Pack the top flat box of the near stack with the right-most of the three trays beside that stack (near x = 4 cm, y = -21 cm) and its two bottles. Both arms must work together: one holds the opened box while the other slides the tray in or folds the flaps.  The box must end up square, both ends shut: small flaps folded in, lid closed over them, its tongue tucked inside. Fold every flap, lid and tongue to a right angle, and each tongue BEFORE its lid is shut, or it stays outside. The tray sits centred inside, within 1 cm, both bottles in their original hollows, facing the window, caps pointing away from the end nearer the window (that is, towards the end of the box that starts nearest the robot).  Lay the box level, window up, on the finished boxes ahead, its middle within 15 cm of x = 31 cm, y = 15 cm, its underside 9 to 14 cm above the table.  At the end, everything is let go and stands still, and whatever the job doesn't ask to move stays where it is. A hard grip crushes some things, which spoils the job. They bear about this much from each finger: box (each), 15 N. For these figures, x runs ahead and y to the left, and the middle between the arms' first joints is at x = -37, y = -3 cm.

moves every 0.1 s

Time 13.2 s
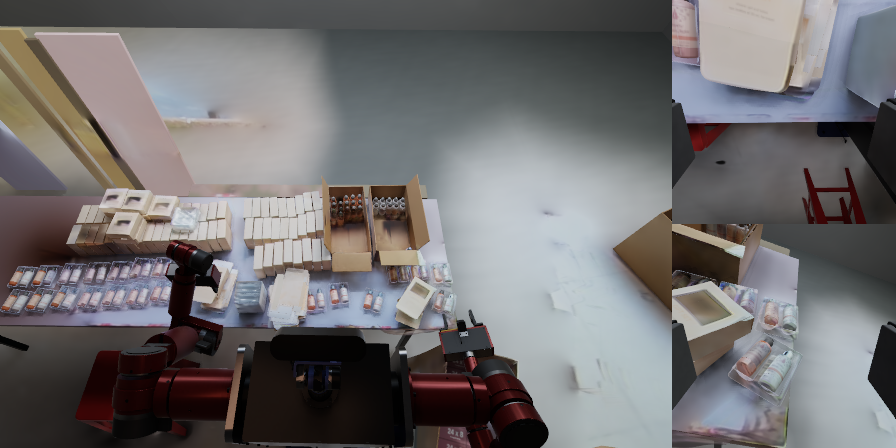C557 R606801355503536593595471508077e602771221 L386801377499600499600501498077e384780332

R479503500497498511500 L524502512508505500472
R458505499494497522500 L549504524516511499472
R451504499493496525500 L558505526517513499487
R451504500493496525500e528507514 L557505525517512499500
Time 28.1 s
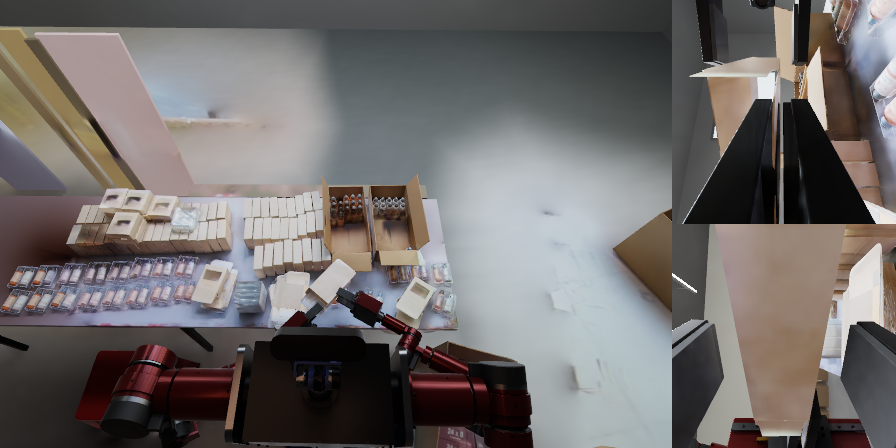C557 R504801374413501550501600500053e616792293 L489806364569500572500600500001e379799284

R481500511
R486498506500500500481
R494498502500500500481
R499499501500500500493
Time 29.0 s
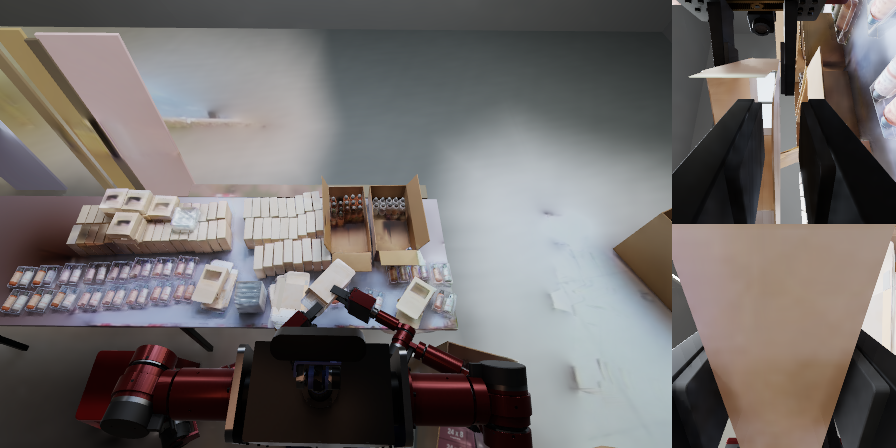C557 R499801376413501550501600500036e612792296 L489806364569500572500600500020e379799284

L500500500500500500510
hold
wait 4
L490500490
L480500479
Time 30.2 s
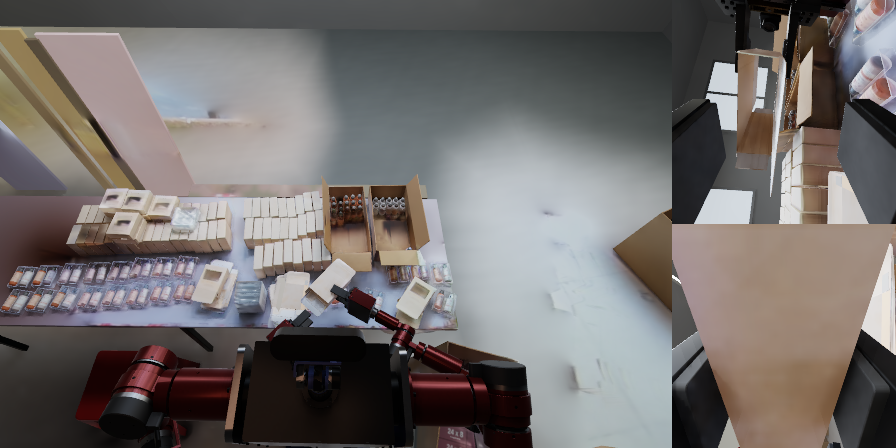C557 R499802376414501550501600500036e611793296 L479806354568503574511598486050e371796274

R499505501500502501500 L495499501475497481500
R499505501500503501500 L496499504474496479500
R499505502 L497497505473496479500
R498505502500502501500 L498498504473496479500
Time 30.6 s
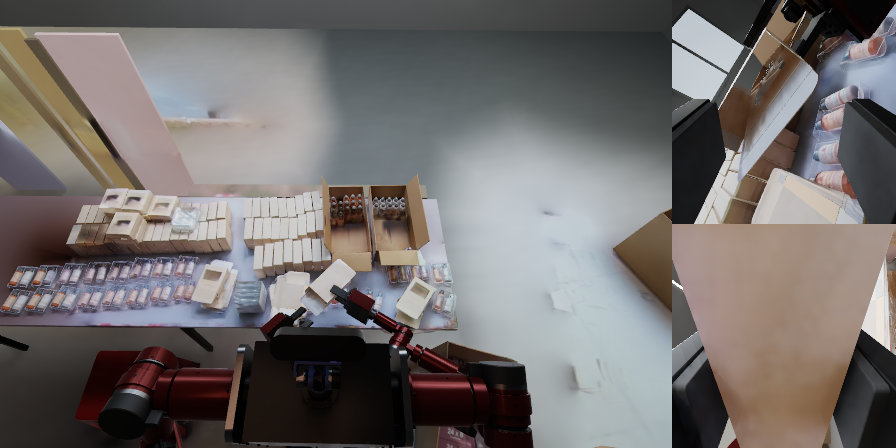C557 R499804377416500553500600501036e608794293 L478806356567513573539578451050e375796266

R498505502500503500500 L496497504473495478500
R498505501500503500500 L497498504473496478500
R499504501500503501500 L499497503473497478500
R499505502 L499497503474497479500
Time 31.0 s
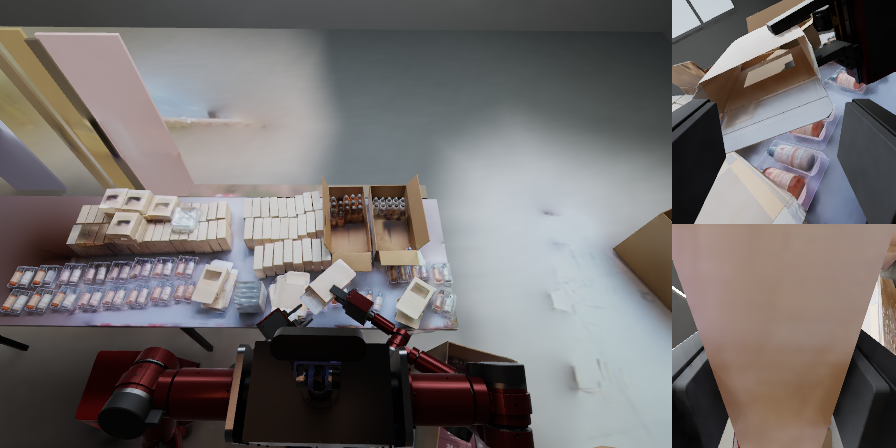C557 R499806378418499557500600501036e604795290 L477805358567522571562534430050e376796265

R499503501 L499497504474497480500
L498497504473497479500
L499497502486499488500
L500498501498500498500
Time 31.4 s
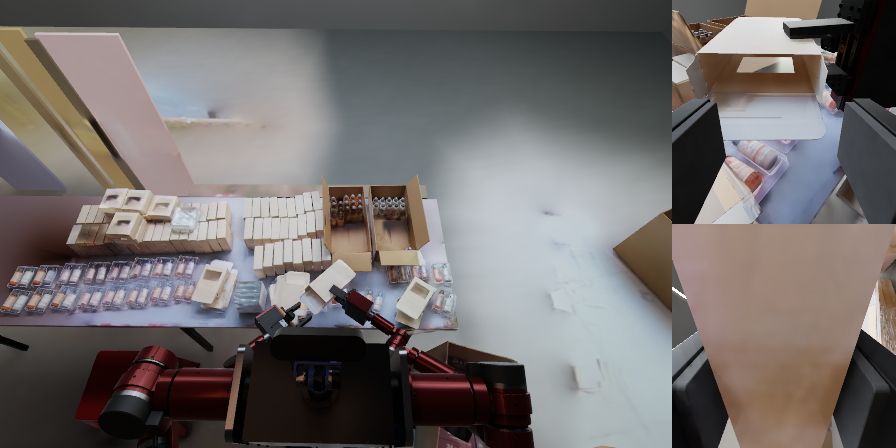C557 R499806378418499557500600501036e604795290 L476804359571526566568499427050e373796271

hold
hold
hold
L509502505
L518504509
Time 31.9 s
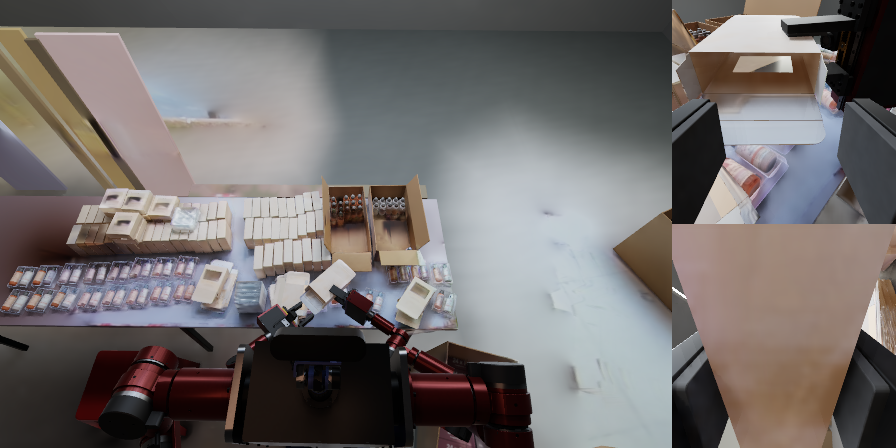C557 R499806378418499557500600501036e604795290 L478805359571527566568500427050e374797272

L521503511501499499500
L522502511e530505500
L519501513
L515499514
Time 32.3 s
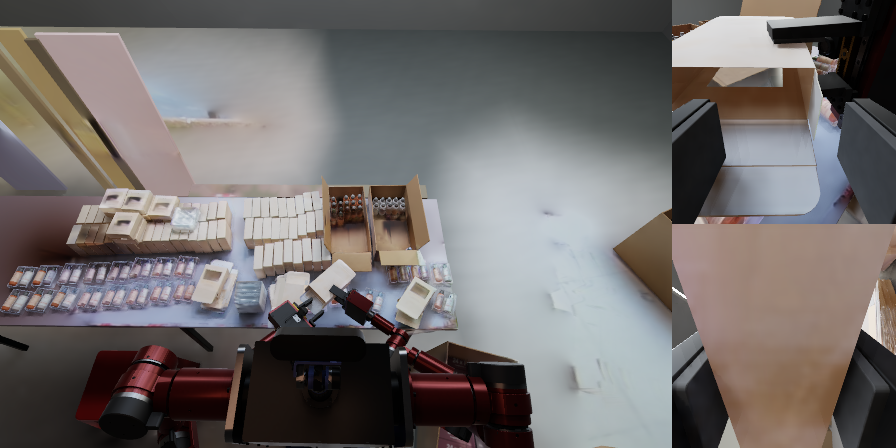C557 R499806378418499557500600501036e604795290 L486806364570526566569500427050e384799274

L500499516
L487499518
L480499510
L477500500
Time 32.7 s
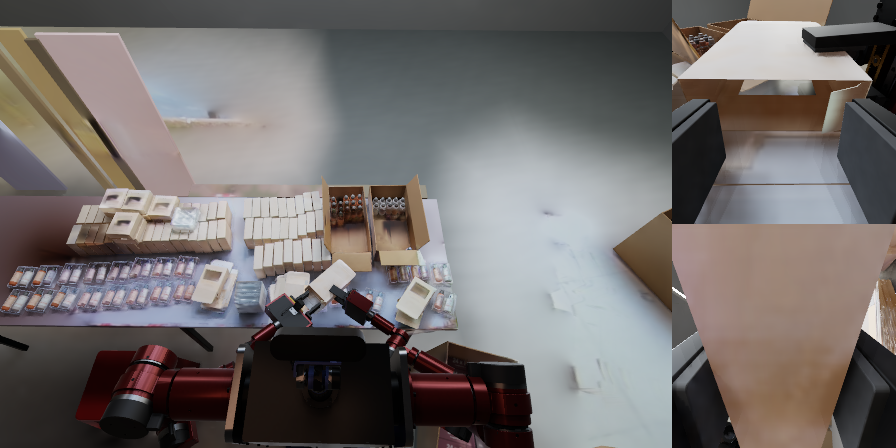C557 R499806378418499557500600501036e604795290 L482805370570525567569500427050e381799280

L478501505e483497499
L480502515e484497509
L495500517
L508500515
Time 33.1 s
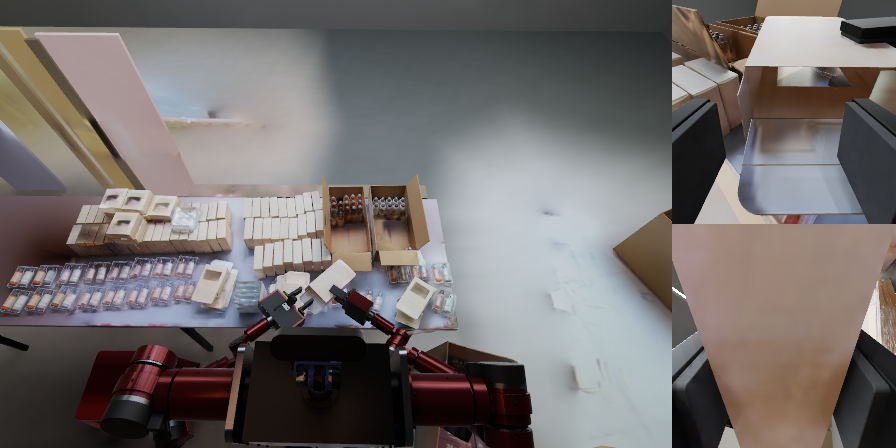C557 R499806378418499557500600501036e604795290 L477806374570526567569500427050e376798282

L515498501
L517498488
L516500490
L514501498
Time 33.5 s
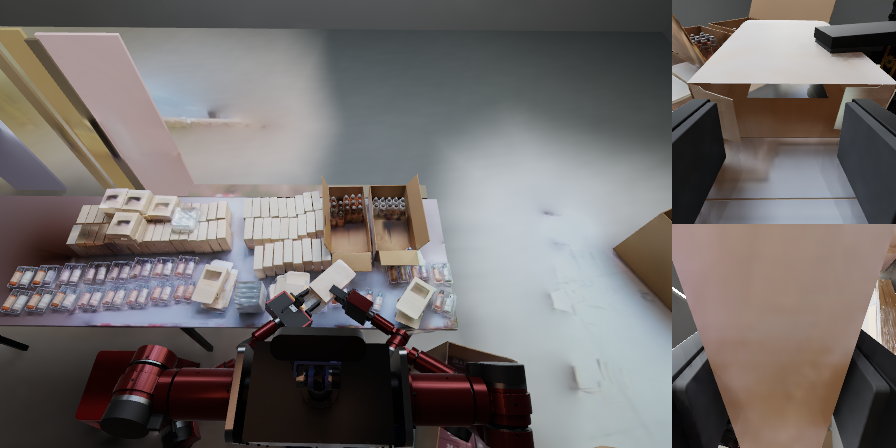C557 R499806378418499557500600501036e604795290 L483806372570525567569500427050e382799281

L496500488
L478499476
L474507474
L478513477
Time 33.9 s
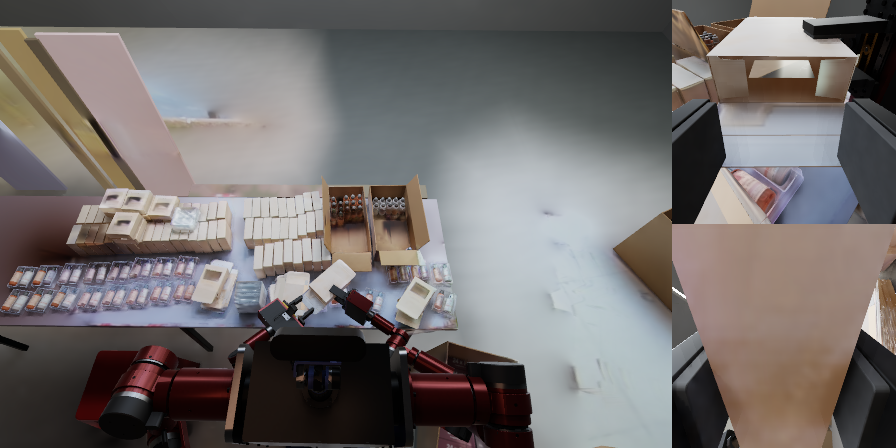C557 R499806378418499557500600501036e604795290 L477806366570525567569500427050e377798273

L488526487
L497537496
L505523506
L510507512
